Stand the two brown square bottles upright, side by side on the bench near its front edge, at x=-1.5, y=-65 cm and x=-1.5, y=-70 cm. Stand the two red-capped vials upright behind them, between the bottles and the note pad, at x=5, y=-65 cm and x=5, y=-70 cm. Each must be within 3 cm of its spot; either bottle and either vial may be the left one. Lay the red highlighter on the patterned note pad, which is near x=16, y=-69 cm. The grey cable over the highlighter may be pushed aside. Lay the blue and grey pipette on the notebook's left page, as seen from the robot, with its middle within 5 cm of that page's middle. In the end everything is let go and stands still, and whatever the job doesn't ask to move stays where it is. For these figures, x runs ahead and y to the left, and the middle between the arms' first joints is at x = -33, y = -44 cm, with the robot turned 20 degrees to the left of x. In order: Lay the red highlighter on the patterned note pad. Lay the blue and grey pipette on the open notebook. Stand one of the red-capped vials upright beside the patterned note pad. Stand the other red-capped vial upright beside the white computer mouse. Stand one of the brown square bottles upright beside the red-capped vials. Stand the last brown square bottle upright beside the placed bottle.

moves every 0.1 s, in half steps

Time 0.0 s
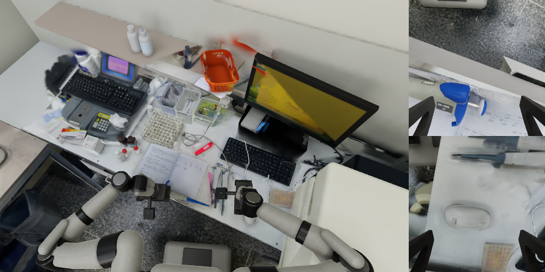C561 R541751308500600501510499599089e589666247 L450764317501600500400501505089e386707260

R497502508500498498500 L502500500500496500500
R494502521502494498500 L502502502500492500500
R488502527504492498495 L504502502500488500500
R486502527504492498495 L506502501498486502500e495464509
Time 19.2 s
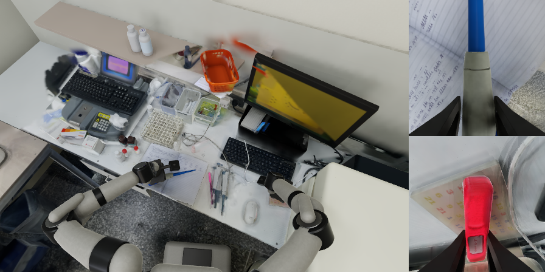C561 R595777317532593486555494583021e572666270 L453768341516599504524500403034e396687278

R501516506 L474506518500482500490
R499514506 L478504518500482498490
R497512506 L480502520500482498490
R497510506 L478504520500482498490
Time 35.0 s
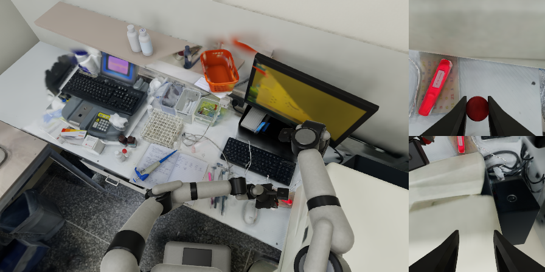C561 R595685327532594486554494584036e557631247 L581757302568569474469494405021e464705299

L534518431517528507490e550470493
L524512452512522505490e537478493
L514506475508512503490e524486496
L507500491e510494497
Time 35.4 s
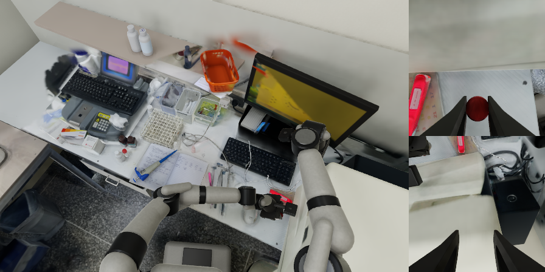C561 R595685327532594486554494584036e557631247 L584760293562573471458500409021e470701298

L506498497
L504498500
L504496500
L504496498
L504498498
L504496498
L504498500
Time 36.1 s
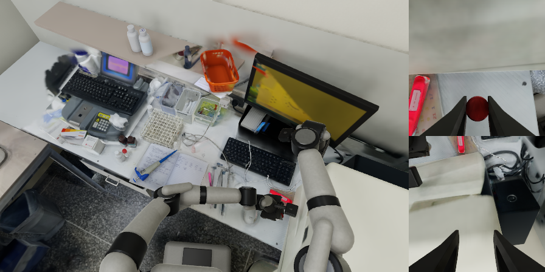C561 R595685327532594486554494584036e557631247 L584759293562573471457500410021e471701298

hold
hold
hold
hold
L504510498
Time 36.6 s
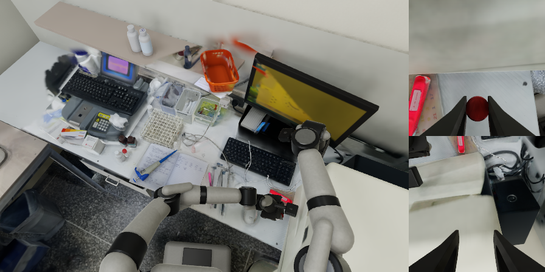C561 R595685327532594486554494584036e557631247 L585760293562573471458500409021e471701298

L508522497
L506520495
L503522494
L506524495
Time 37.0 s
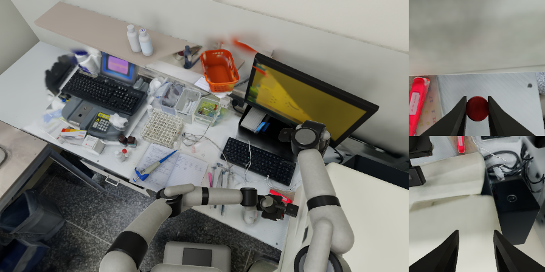C561 R595685327532594486554494584036e557631247 L586763293562573472458501409021e473703297

L505532493
L505532493
L506530495
L504530496
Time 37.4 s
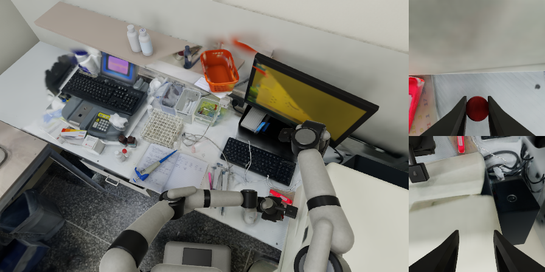C561 R595685327532594486554494584036e557631247 L587769293562573472458501409021e475705295

L501526494
L500520496
L500514496
L500510498500502500523
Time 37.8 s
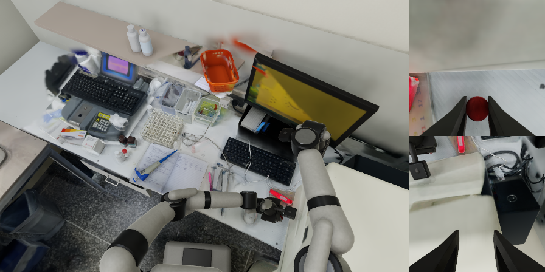C561 R595685327532594486554494584036e557631247 L587772293562573472458501409022e475707295

L498508498500502500523
L500504496500502500520
L498504496
L498504496
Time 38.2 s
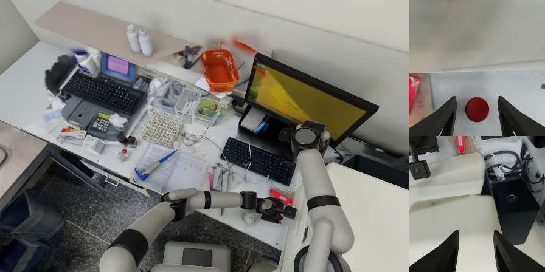C561 R595685327532594486554494584036e557631247 L588772293562573471457501410043e475707295

L498504496
L498504498
L498490498
L498478500
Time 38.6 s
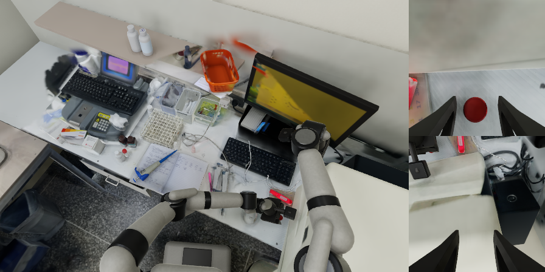C561 R595685327532594486554494584036e557631247 L587772292562573471457501410043e475706295

L492450505
L485428509
L463422530
L439434538
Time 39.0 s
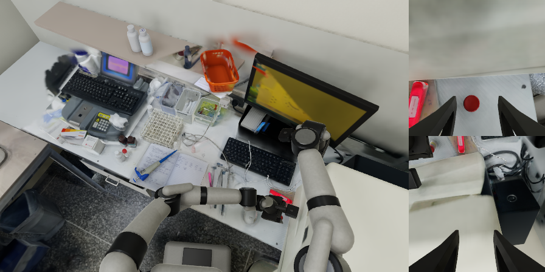C561 R595685327532594486554494584036e557631247 L584758292562572470455501411043e469701298

L422444547500496504500
L420444549500494504500
L424438545
L424436543
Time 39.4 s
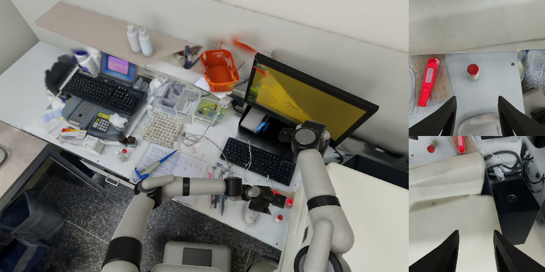C561 R595685327532594486554494584036e557631247 L569746299562572470456500410043e455693302

L437450538
L453462532
L473480515
L489490507
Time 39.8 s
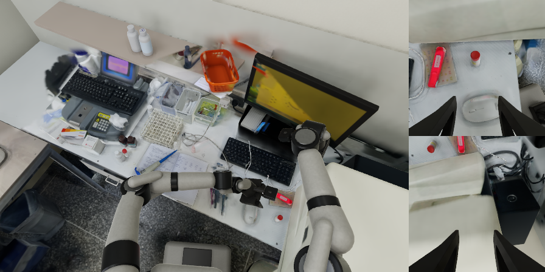C561 R595685327532594486554494584036e557631247 L562741304562573471457500410043e447688303

L496494502
L498494502
L498494502
L498496502
L498496502
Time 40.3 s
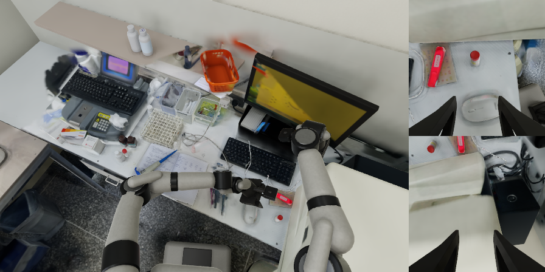C561 R595685327532594486554494584036e557631247 L562740304562573471457500410043e447688303

L498496502
hold
hold
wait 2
L495502512e498500500
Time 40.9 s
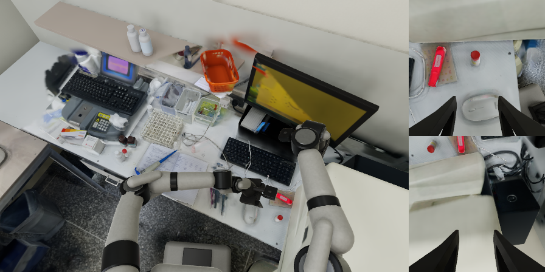C561 R595685327532594486554494584036e557631247 L561740304562573471457500409043e447688303

L482506546502494504500e490502499
L460512592507486507500e478506500
L430522639511478511500e464510499
L391538673510470519500e451514496
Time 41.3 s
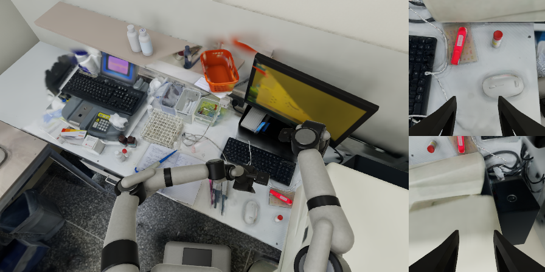C561 R595685327532594486554494584036e557631247 L552740323560578481465504406043e442688303

L353546688508464523500e445516493
L317548694507458528500e439514492
L276554685501452534500e437514488
L240554668497448536500e434514484
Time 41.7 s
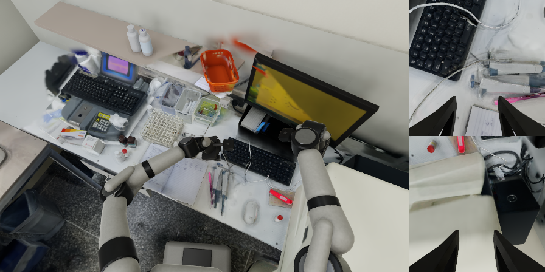C561 R595685327532594486554494584036e557631247 L514747362546589501494504400043e430691301

L213548639493446537500e432512480
L198544602489444537500e434510476
L196536562485444536500e437508474
L209528527485446532500e443506473
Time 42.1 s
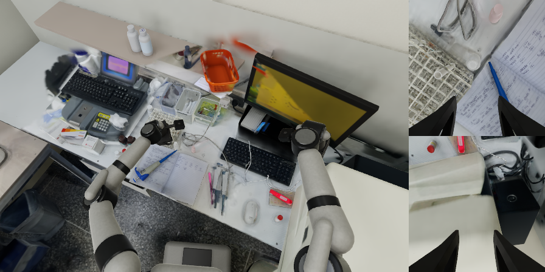C561 R595685327532594486554494584036e557631247 L455753382520598508532501405043e418692296

L235518498485448530500e449502475
L269510477484454526500e458502476
L316504469486462517500e468502481
L367502468489472513500e477500486
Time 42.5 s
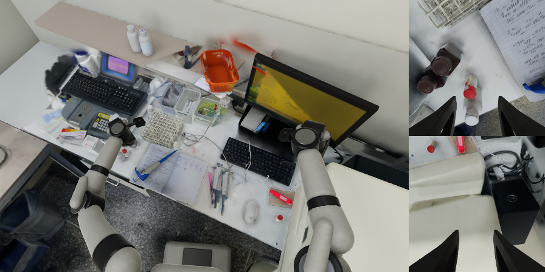C561 R595685327532594486554494584036e557631247 L411753380503600503559501419043e410692292

L421506475493484509500e487500491
L469506489496494502500e496502496
L494508497
L498508498
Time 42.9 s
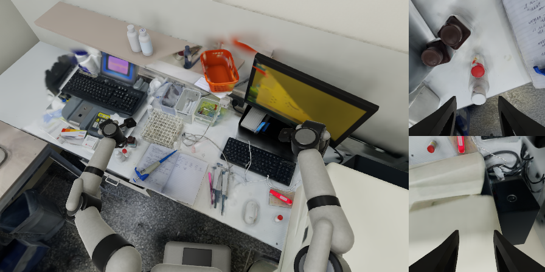C561 R595685327532594486554494584036e557631247 L404752378500600501563501422043e408691291

L500508496
L500508498
L500508498
L500506498
L502504498
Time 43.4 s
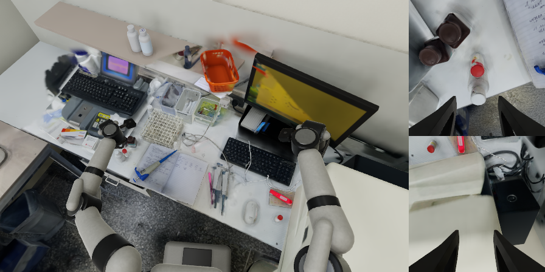C561 R595685327532594486554494584036e557631247 L404753377500600501563500423043e408692291

hold
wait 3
L502510500
L502520500
L502530500
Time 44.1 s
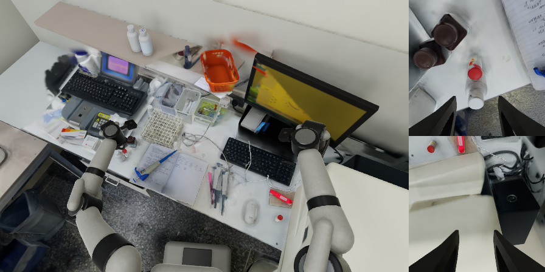C561 R595685327532594486554494584036e557631247 L404756377501600500563499423043e408693291

L498530502e511500507
L496530502e511498507
L500524500
L505520506
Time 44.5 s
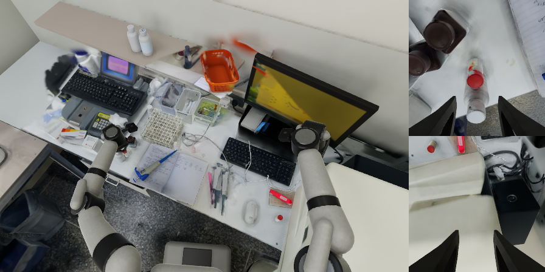C561 R595685327532594486554494584036e557631247 L404762377501600500564499423043e409694292

L502526502
L500530502
L498524500
L498522502
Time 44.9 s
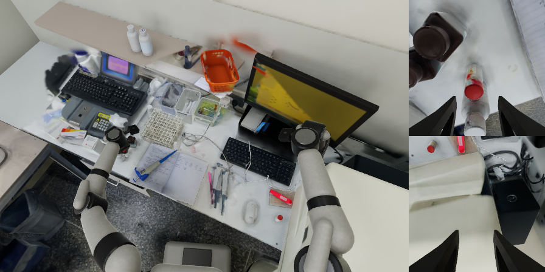C561 R595685327532594486554494584036e557631247 L404767377501600500564499423043e410696292

L498522504
L498520502
L498524500e511502505
L496524504e513502507
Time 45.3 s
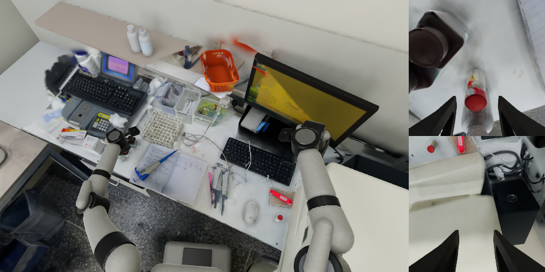C561 R595685327532594486554494584036e557631247 L404772377501600500564499423043e412698293

L500520500
L506512503
L502504504502500502460
L502500504500500502460
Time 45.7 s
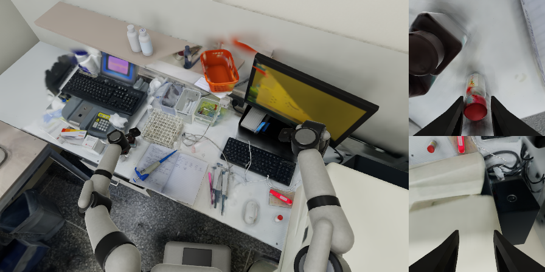C561 R595685327532594486554494584036e557631247 L404774377501600500564500423025e413699293

L500498502500500500472
L500500502500500500480
L498500500500500500480
L498500500500500500480
L498488500
L498476500
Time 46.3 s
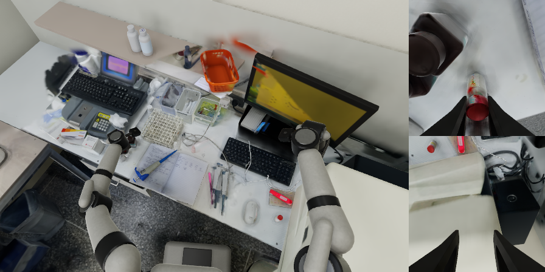C561 R595685327532594486554494584036e557631247 L404773377500600500564500423021e413698293

L498444498
L496412500
L506394501504506502490
L516398495504512502490
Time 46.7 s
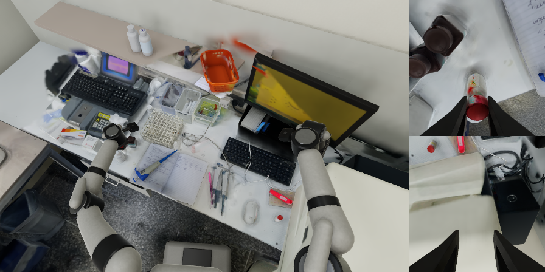C561 R595685327532594486554494584036e557631247 L406758376500600500561500421021e409690291

L540418478500522500490
L553428469500530502490
L550444473500526500490e482446478
L532456481500518500490e491452485
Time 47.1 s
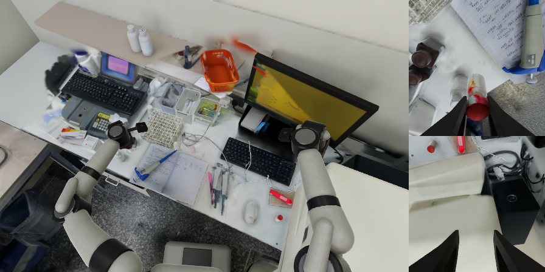C561 R595685327532594486554494584036e557631247 L417746371502600499546498411021e404682287

L507472493502508502490
L494484499
hold
hold
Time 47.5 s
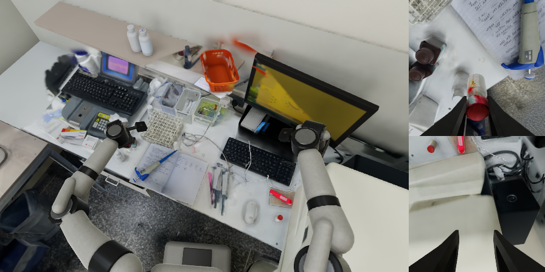C561 R595685327532594486554494584036e557631247 L417743371501600500545499411021e404679286

hold
L510504499500504500490e502500502
L539510504498512500490e511504509
L579520511498524498490e526512522
L628528514497536494490e541518534
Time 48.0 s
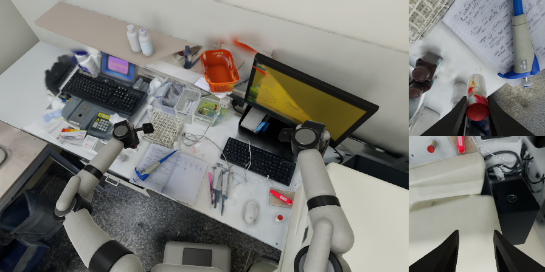C561 R595685327532594486554494584036e557631247 L427746371501600498534498406021e407680288

L664536509495546492490e556520541
L689536503495552492490e570522546
L714532492497560494490e583520547
L737528474499566494490e597518545
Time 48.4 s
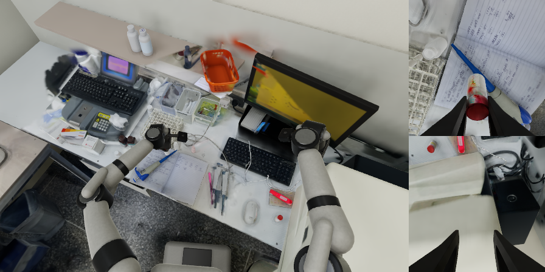C561 R595685327532594486554494584036e557631247 L465754369504600492496493400021e421684297

L751522453501572492490e606514540
L753514431501576492490e613510532
L747504409504576496490e621506523
L737498390506576495490e626500513
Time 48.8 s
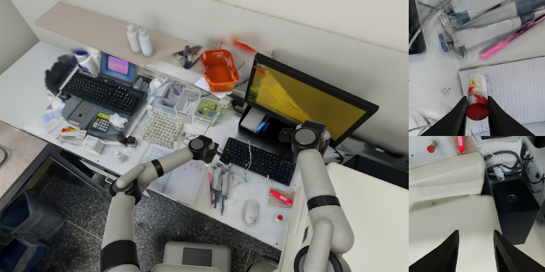C561 R595685327532594486554494584036e557631247 L514758353503599490445494416021e443687302

L723494371506578495490e625496503
L700490363508574497490e620492493
L676488357508570497490e613490484
L652486358508566497490e604488476
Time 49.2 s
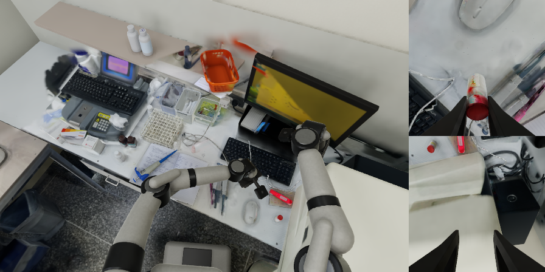C561 R595685327532594486554494584036e557631247 L551757325501600493411497455021e466685301

L622486366510560499490e590486472
L598488383510550499490e576486471
L573490403508540499490e562488472
L552490431506530499490e544490478
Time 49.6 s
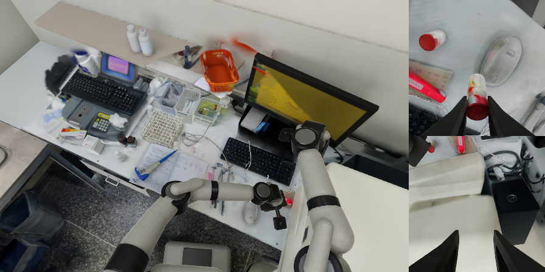C561 R595685327532594486554494584036e557631247 L569755301499600497401499487021e480683296

L531494461506518499490e525494488
L511498489504506500490e510496495
hold
L500500504
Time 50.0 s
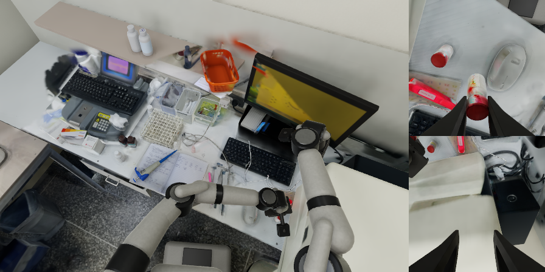C561 R595685327532594486554494584036e557631247 L572755298500600499400500493021e483683294

L500500504
L500500504
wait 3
L502512502
L506524499
L508530497
L513526487
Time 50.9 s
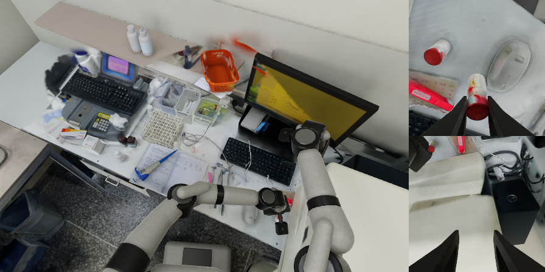C561 R595685327532594486554494584036e557631247 L571760300499600501400499491021e484684294

L513524487
L511526489
L509526491
L509526489
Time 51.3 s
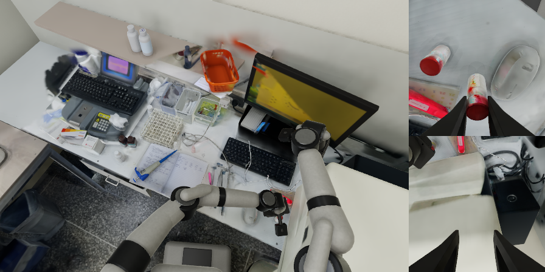C561 R595685327532594486554494584036e557631247 L572765300499600501400499491021e486687292

L511526489
L511524489
L509522489
L509524489
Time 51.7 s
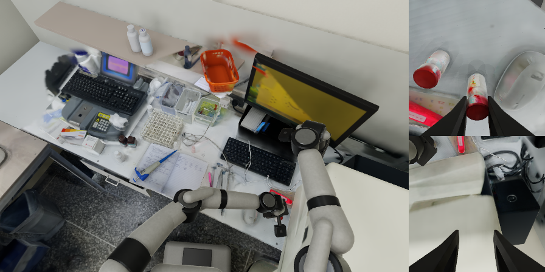C561 R595685327532594486554494584036e557631247 L573771299499600501400499491021e487690291

L507520491
L507512491e498522500
L507508491e496522500
L503506488496502498523
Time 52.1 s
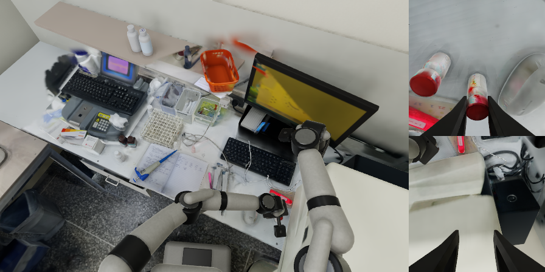C561 R595685327532594486554494584036e557631247 L574773300500600502400500492022e488693291

L503502488496502498523
L499502492498500500520
hold
hold
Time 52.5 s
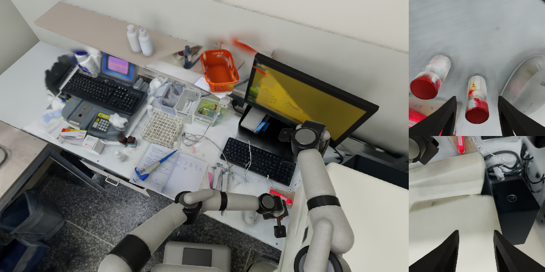C561 R595685327532594486554494584036e557631247 L574774299500600501400500492043e488693291

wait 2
L500490498
L500480498
L486460505
L474442518
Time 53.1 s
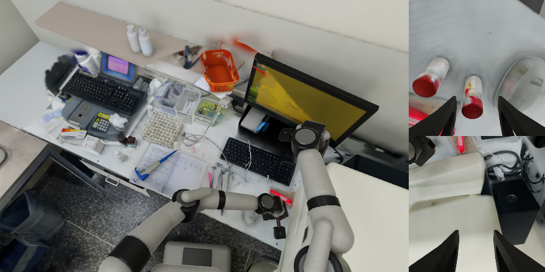C561 R595685327532594486554494584036e557631247 L572769298500600500400500493043e484691293

L455438532
L440442542
L432444544
L434442544
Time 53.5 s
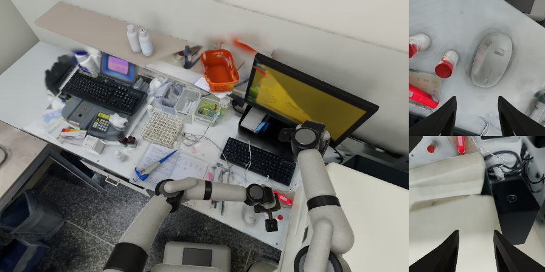C561 R595685327532594486554494584036e557631247 L561758304500600500400500493043e473684299

L435440540
L437438540
L451450533e454448504
L462462526e468452499
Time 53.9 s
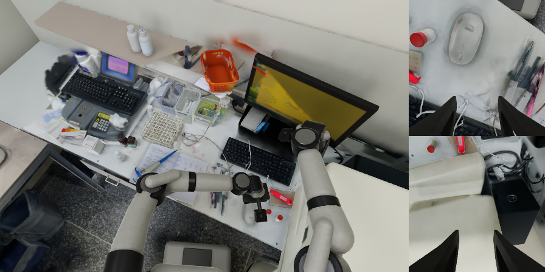C561 R595685327532594486554494584036e557631247 L550748310499600500400499491043e462677301

L485476513
L498490502
L504494498
L506494497
L504496498
L504496496
L504498498
L504498498
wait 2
L504496504498498496500e496502502
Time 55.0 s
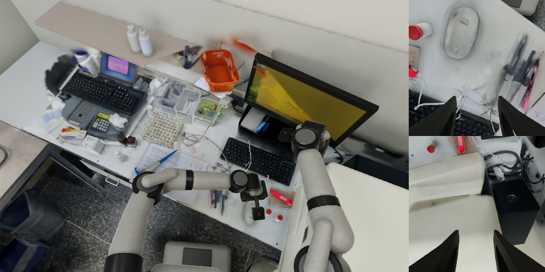C561 R595685327532594486554494584036e557631247 L548746311499600500400499491043e459674301

L509488511489488485500e482510506
L515478527477472472500e463522509
L507472556468454461500e443534511
L498466585461438451500e427544511
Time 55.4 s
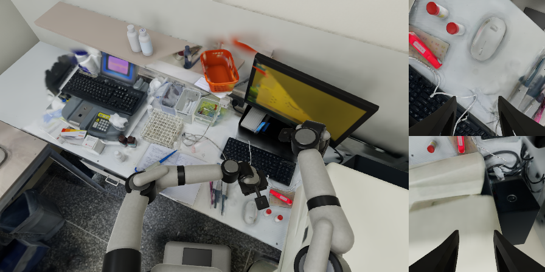C561 R595685327532594486554494584036e557631247 L553739317525596485407520469043e452679302

L481460618459426446500e412554506
L448464653457414444500e401562497
L406476683457404444500e394566488
L352496706457394448500e387568474
